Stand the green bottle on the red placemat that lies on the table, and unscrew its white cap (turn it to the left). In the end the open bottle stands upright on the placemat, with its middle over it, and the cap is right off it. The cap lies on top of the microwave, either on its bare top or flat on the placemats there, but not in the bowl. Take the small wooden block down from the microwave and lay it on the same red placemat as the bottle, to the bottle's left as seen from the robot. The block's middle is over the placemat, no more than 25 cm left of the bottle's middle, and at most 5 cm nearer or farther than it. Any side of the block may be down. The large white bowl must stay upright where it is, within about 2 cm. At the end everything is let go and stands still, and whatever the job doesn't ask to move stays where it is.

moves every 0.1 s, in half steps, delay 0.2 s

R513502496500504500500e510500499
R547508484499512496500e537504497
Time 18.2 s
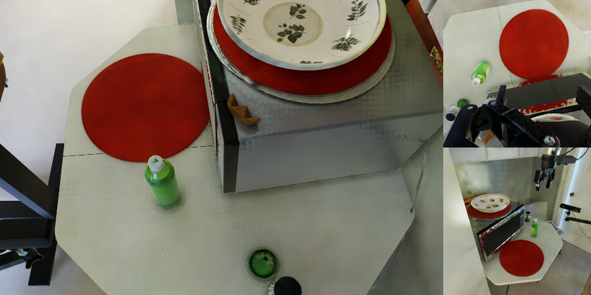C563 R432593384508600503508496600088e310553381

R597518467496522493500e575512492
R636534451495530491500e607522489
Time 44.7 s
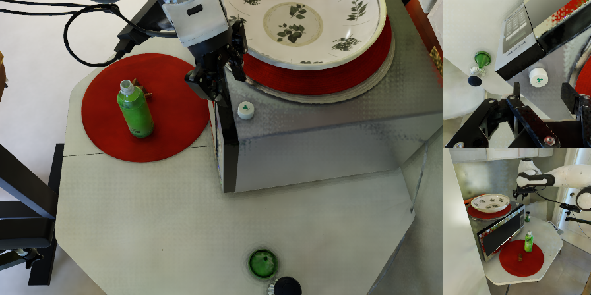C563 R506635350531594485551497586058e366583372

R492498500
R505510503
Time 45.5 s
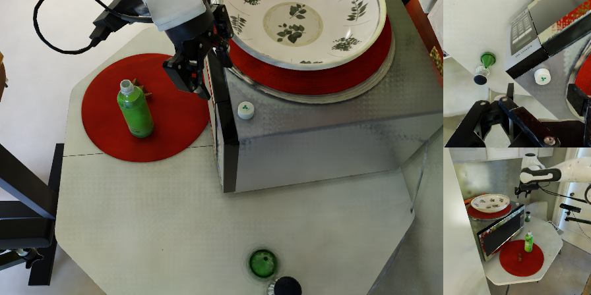C563 R502632349531594485550497587070e362578372

hold
hold
hold
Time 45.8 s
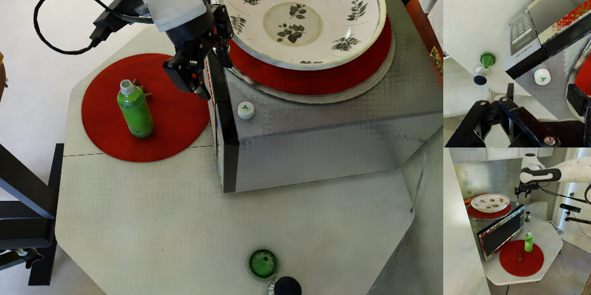C563 R502632349531594485550497587070e362579372

hold
hold
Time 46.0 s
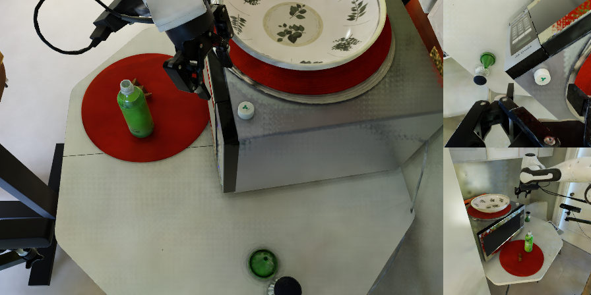C563 R502632349531594485550497587070e362579372

hold
hold
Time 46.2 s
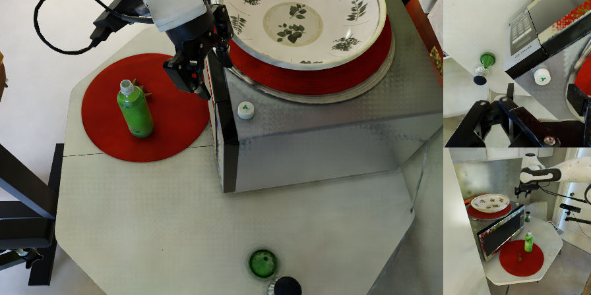C563 R502632350531594485550497587070e362579372

hold
hold
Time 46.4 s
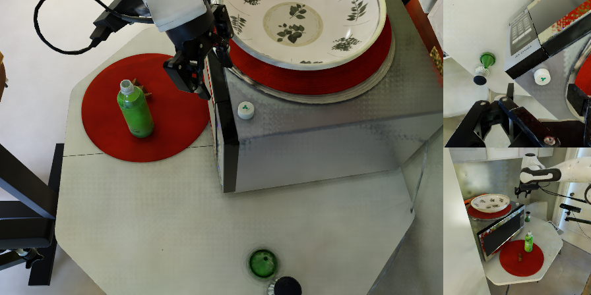C563 R502632350531594485550497587070e362579372

hold
hold
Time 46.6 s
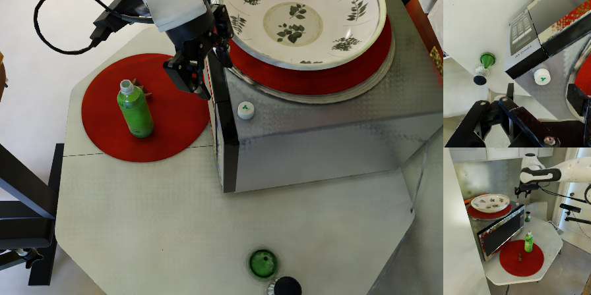C563 R502632350531594485550497587070e362579372

hold
hold
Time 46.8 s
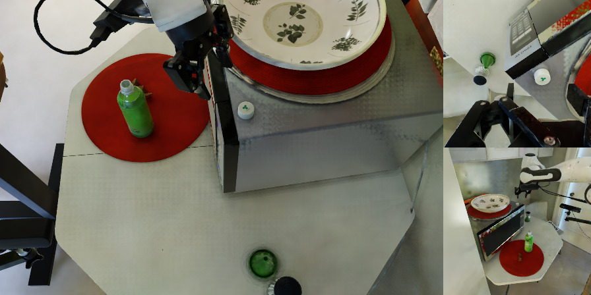C563 R502632350531594485550497587070e362579372

done
